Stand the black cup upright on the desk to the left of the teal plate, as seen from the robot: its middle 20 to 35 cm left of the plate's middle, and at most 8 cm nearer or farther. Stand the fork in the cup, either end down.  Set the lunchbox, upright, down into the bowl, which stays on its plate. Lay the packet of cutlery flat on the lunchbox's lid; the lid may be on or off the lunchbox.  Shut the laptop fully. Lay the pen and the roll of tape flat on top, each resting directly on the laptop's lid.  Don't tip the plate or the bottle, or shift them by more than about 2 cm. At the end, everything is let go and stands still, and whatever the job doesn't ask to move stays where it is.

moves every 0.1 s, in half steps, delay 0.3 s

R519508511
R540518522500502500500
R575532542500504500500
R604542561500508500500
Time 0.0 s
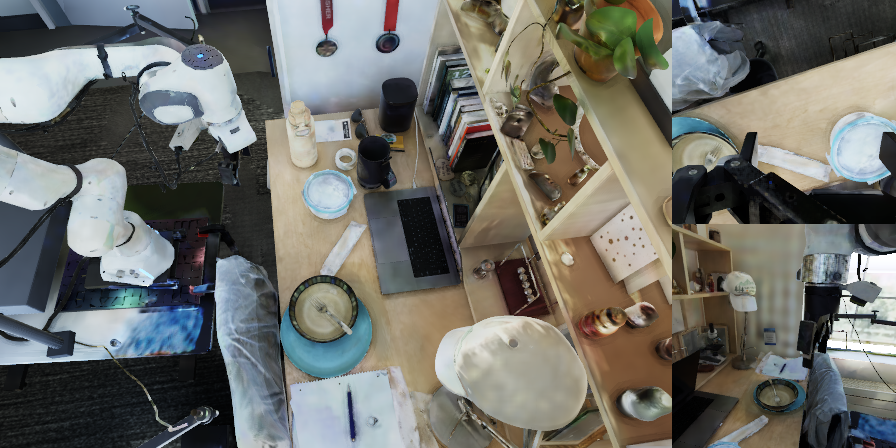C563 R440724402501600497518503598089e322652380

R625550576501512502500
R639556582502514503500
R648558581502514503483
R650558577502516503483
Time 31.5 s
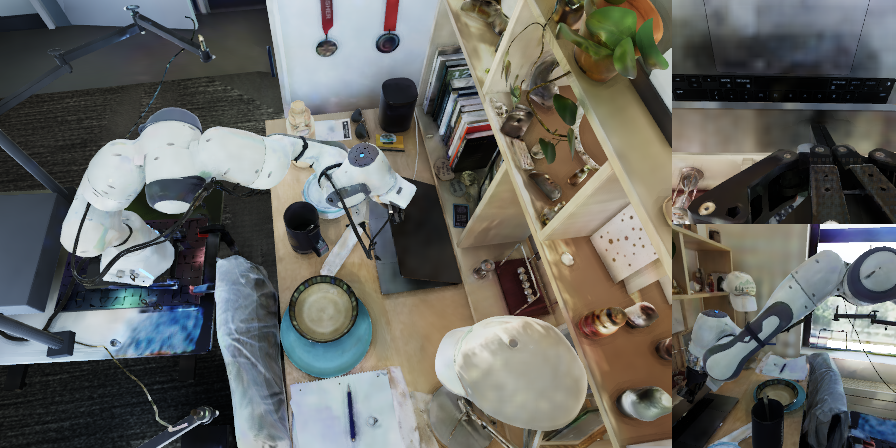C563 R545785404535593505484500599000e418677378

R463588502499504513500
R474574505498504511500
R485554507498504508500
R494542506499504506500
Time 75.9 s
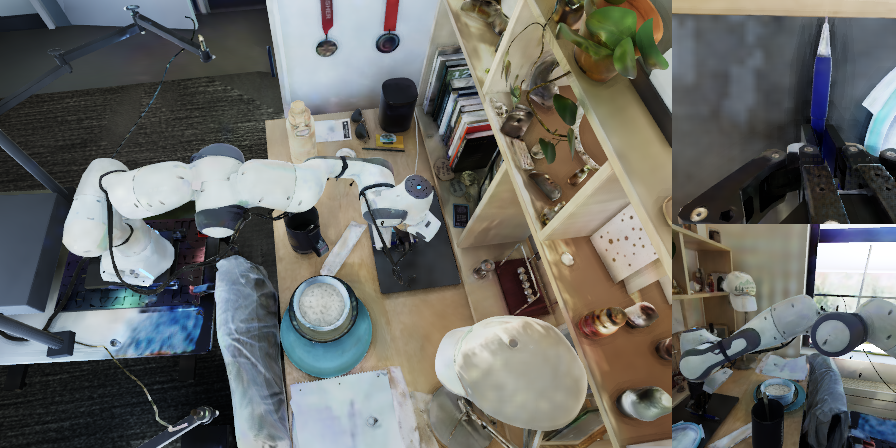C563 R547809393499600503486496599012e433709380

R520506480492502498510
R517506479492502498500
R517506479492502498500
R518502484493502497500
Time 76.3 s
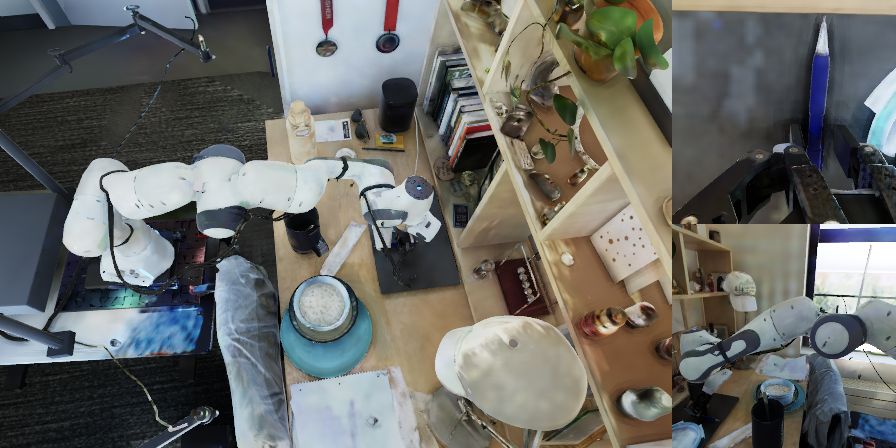C563 R548809394499600504486496599029e433710380

R500500500500500500500
hold
hold
hold
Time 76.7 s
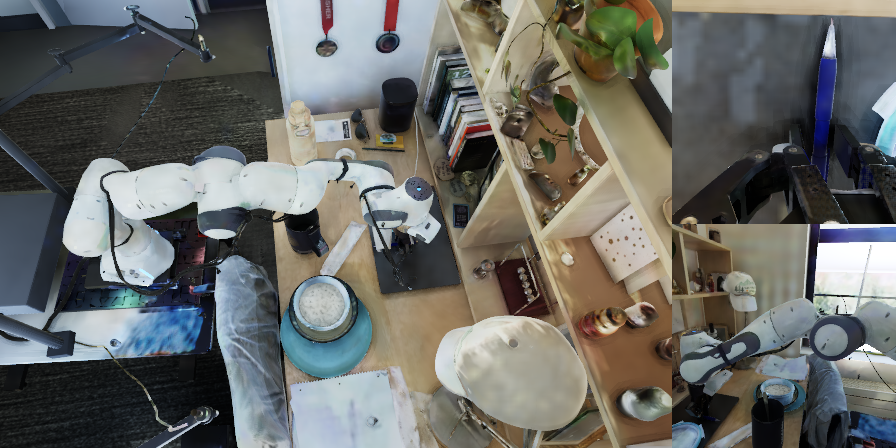C563 R548811393498600502485497599030e433710381

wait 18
R497478499498506501500
R496458500498514501500
R478442500495538503500
R462426496491560504500
R445422493484578505500
R432424487482590505500
R425434487481596503508
R421442485479598501508
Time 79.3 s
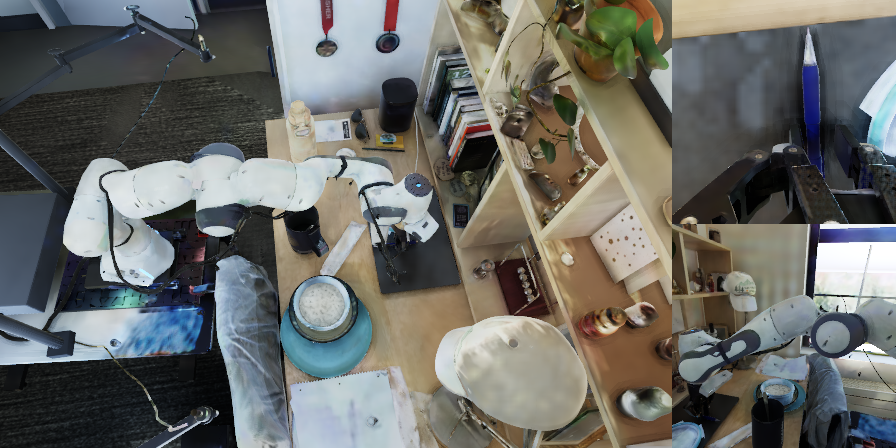C563 R545809394497600501501499600030e433707382

R423450483480600499512
R426454486480600494505
R430458488478600493511
R434460490478600488505
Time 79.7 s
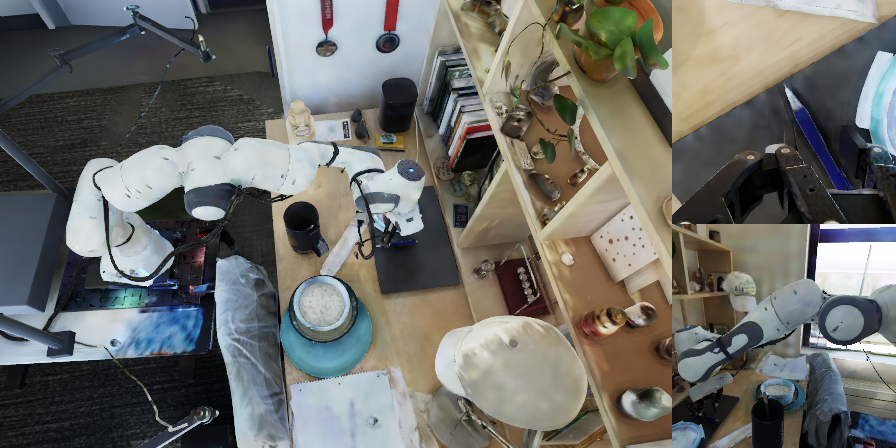C563 R536804393492599492544510589038e429696386

R436462494479600485512
R437464495477600484508
R438470497478598481512
R438474497477598479506
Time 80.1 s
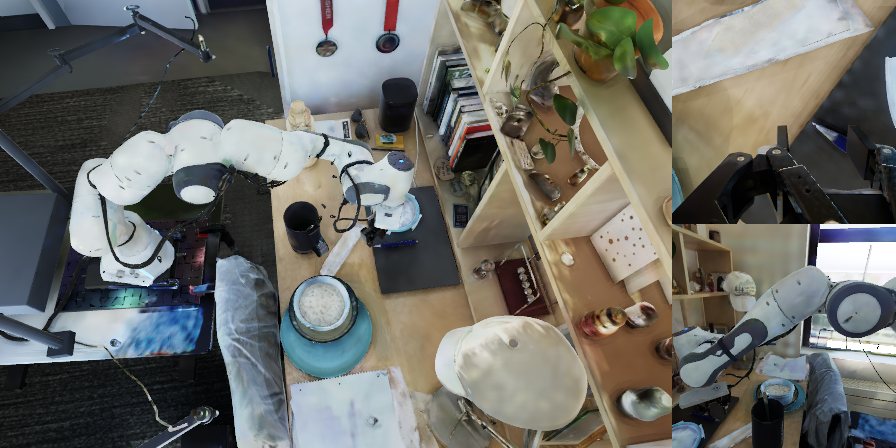C563 R526802392488598484580519557049e425689391

R438484500478598476507
R438490504476596475500
R441498508478590474500
R442504509479584475500
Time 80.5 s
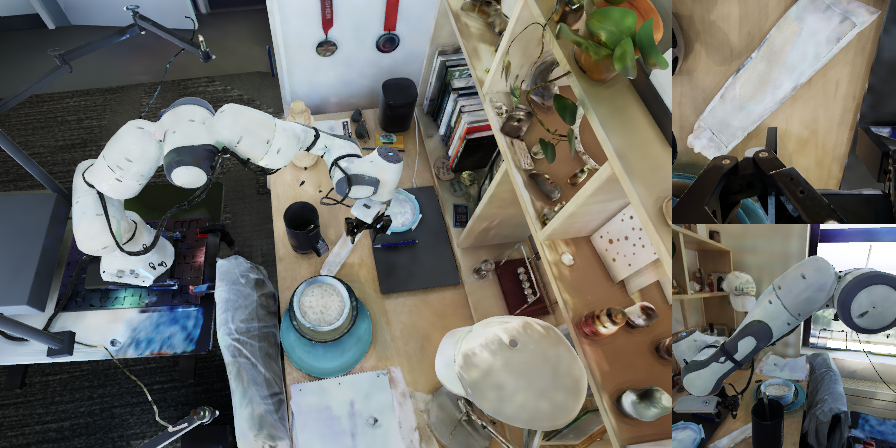C563 R517802391484596476597519512062e421684397

R452504510485570476500
R460500509490556478500
R478490507495538482500
R494478506500524486500
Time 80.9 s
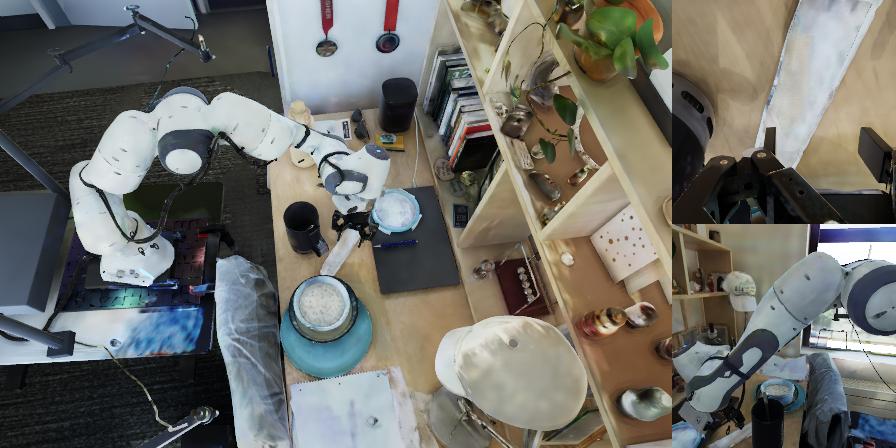C563 R507806392481593470594509468064e418681402

R504472507504516488500
R510470508505510490500
R512470507505508490500
R511472510505508490500
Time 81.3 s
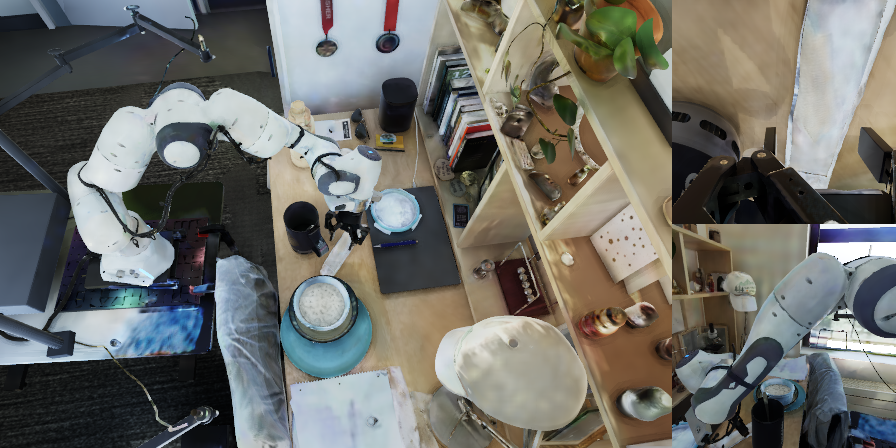C563 R502809392479592467588503454064e416681405

R508476509505506492500
R504484507503504493500
R500494504
R498502501
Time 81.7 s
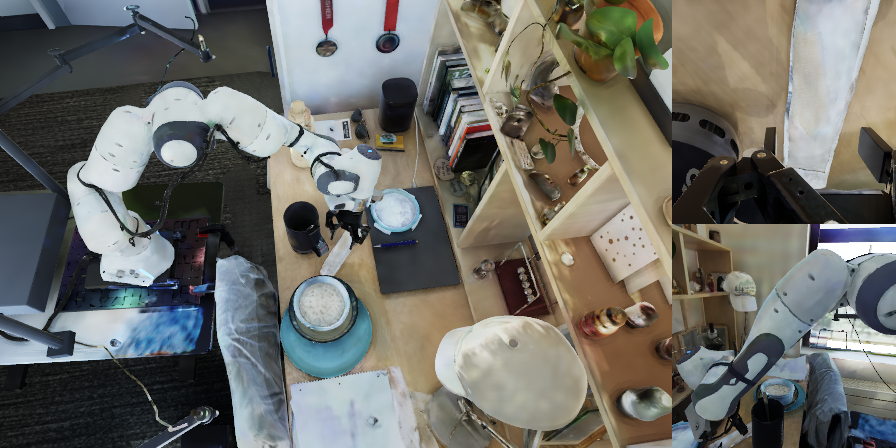C563 R503807392481593469587501451064e415679405

R499504498
R502504499
R503502498
R504502500
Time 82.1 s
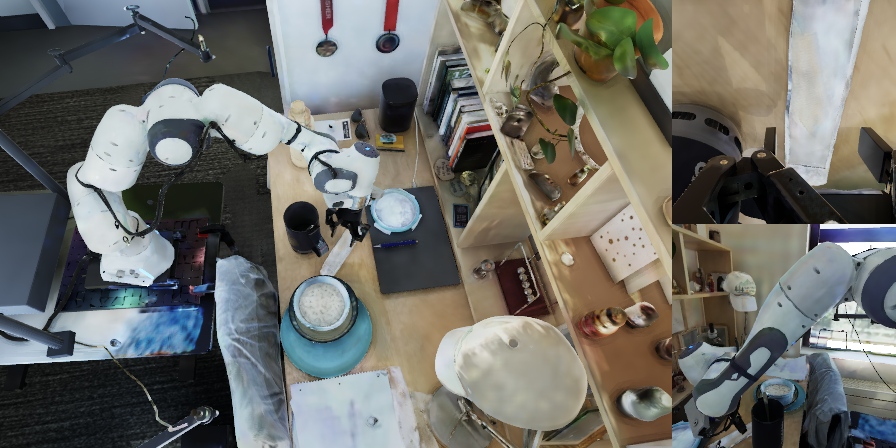C563 R503805393483594471586500450064e414677404

R504502500
R504502500
R504502500
R504502500
R504502500
R501502480500502500500
R497502462500504500500
R496502464
R495504474
R495504489
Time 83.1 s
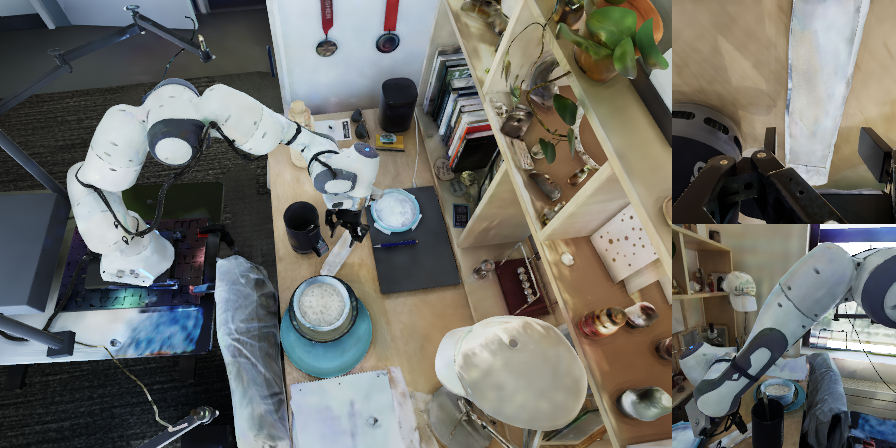C563 R503805392483594470586499449064e414677404

R496504498
R496504498
R494504499
R497504499
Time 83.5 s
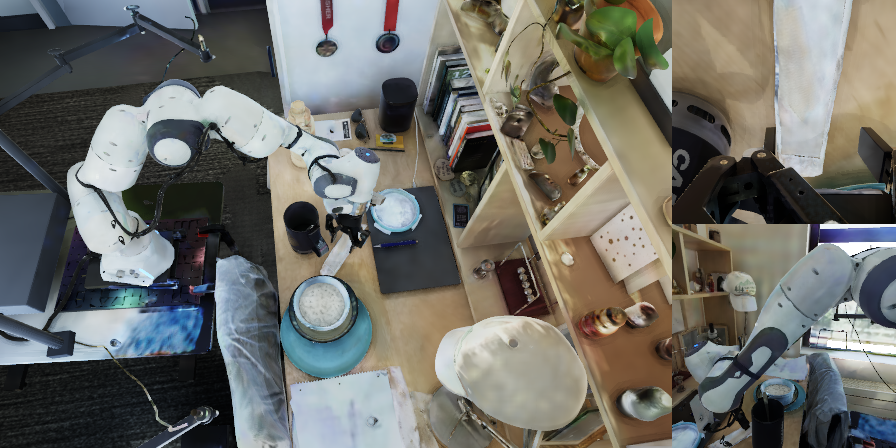C563 R503805388483594470585499448064e414677404

R497502499
hold
hold
R498498504
R498498504
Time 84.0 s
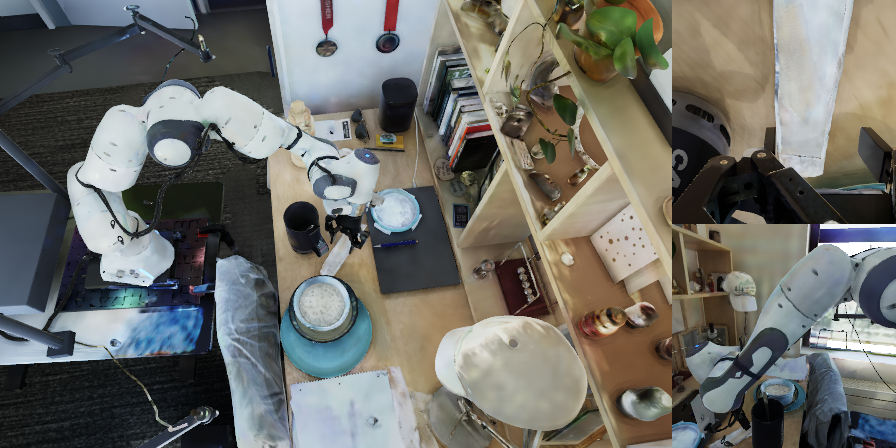C563 R502806388483594470585499448064e414677403

R499496503
R499496503
R498496501
hold
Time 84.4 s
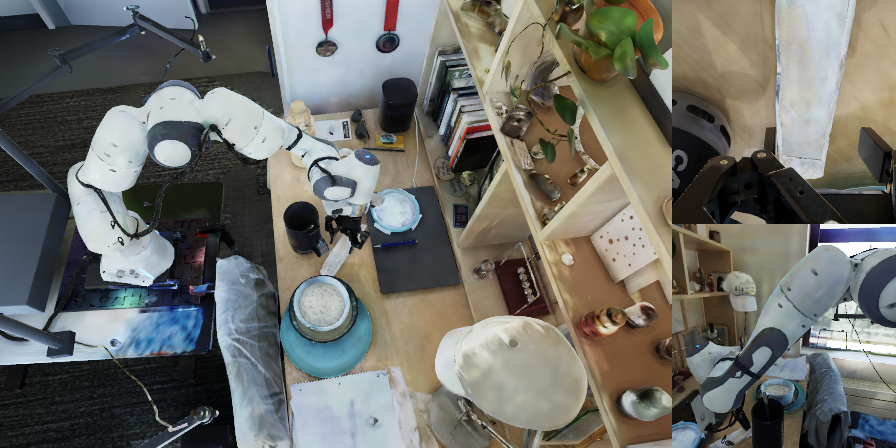C563 R502806388483594471586500448064e414677403

hold
hold
hold
hold
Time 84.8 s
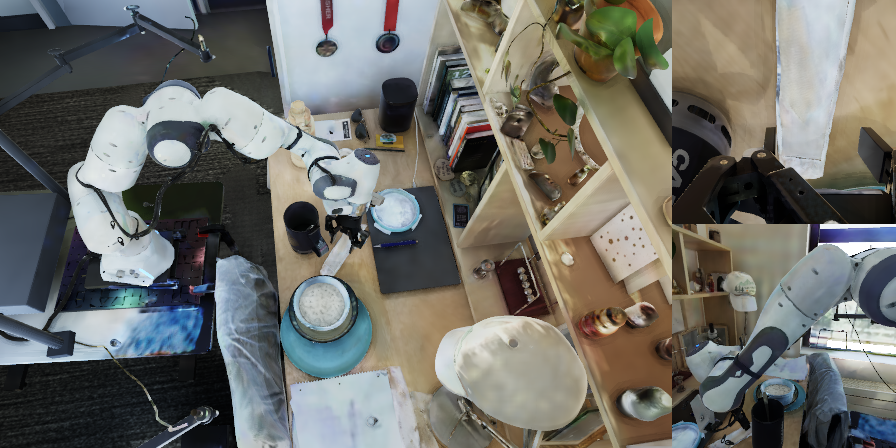C563 R502806388483594471586500448064e414677403

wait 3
R511498517
R521496532
R521496529
R517498520
R512500507
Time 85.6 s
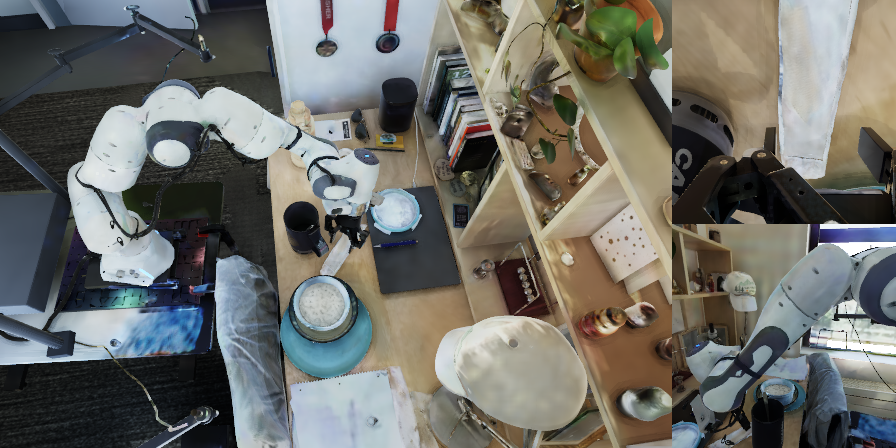C563 R502806389483594471586500448064e414677403

R508502502495504503500
R508502502495504503500
R508502502495504503500
R510504501
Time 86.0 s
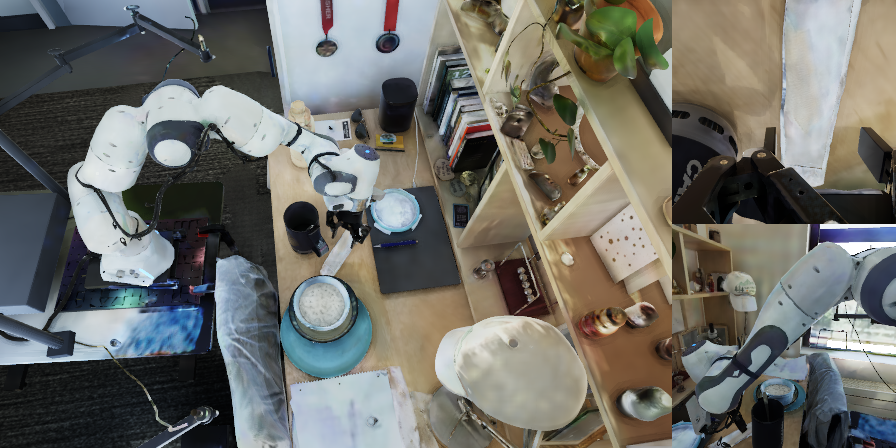C563 R503805392484595472586500449064e414677403

R509508499
R506508498
R503506498
hold
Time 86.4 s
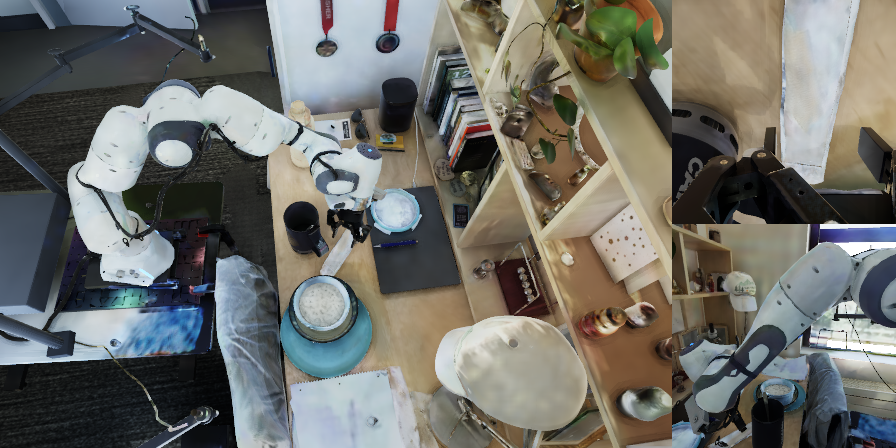C563 R504804392483594472586500449064e414678403

hold
R499494498
R499494498
R497496499
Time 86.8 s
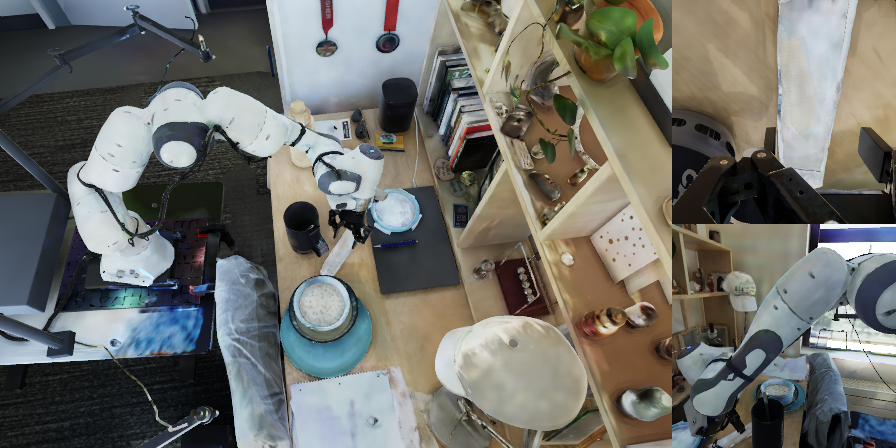C563 R505806392482594471585500448064e415679404

R497496499
R496498500
R496498500
R496498500
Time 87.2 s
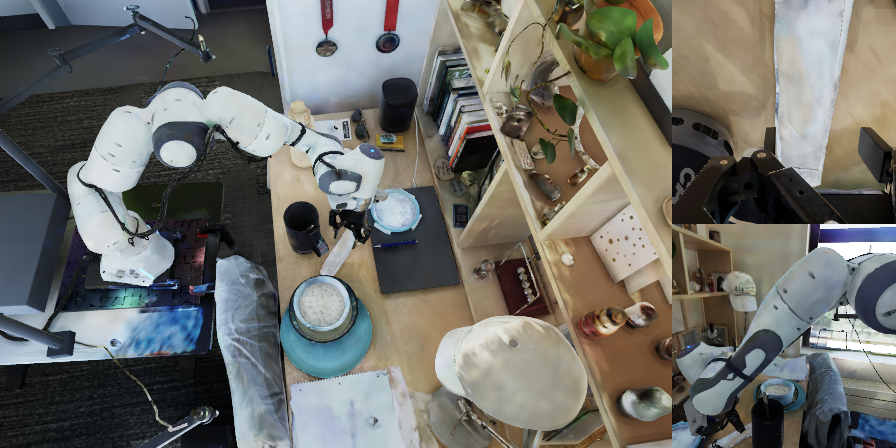C563 R505805392482594470585500448064e415679404

R496498500
R487512487503496501500
R476524475503494501500
R473534470503492501500
R478538469502490499500
R486536475503490498500
R491532479502490496500
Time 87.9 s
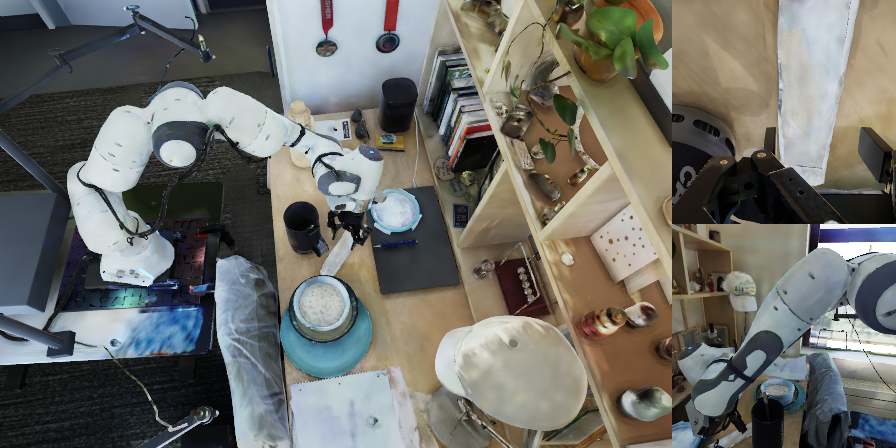C563 R503807391481593470585500448064e415679404

R499528484502490496500
R502524484502490496500
R506522487502490496500
R506522487502492496500
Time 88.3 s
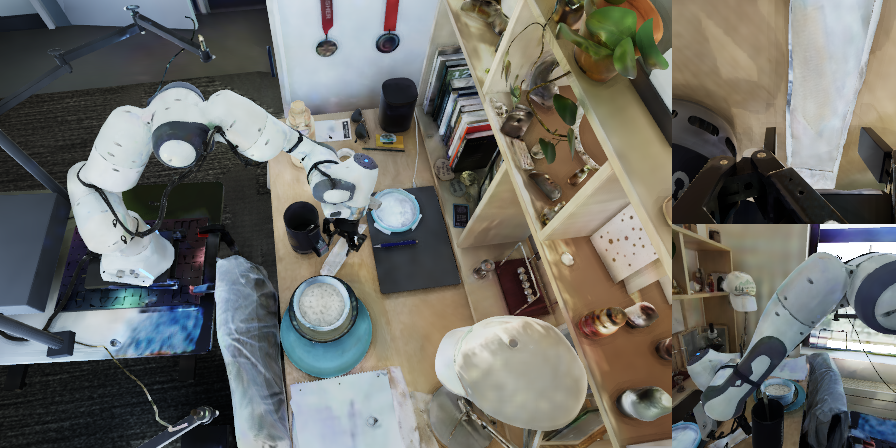C563 R500811388481593470585501448064e415679404

R508518487502492496489
R510516489502492496489
R511514491502492496460
R511512491502492496460
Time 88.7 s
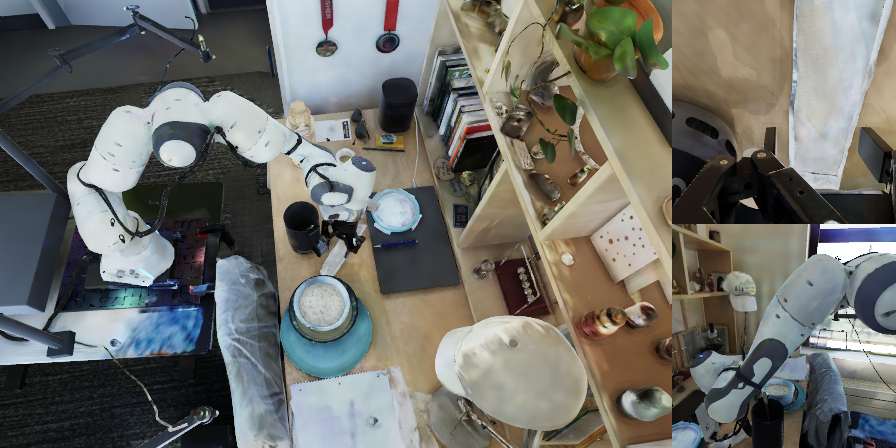C563 R499813387481593470586501448063e415679404

R511512491502492496460
R509512492502492496460
R506512491502492499469
R504510495502494499479
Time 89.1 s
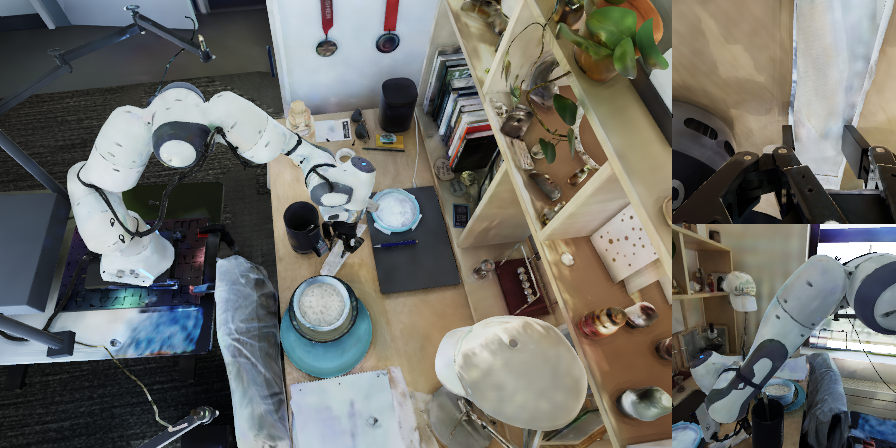C563 R499813387481593470586500449036e415679404

R501508497500496500489
R498508501
R497506502
R497506502
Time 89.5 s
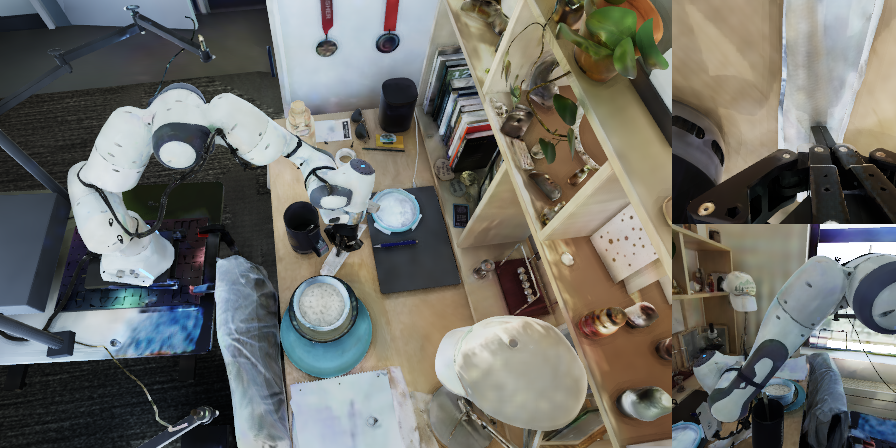C563 R500814385483594470587500451000e416679403

R497506502
R497504502
R497504502
R497504502
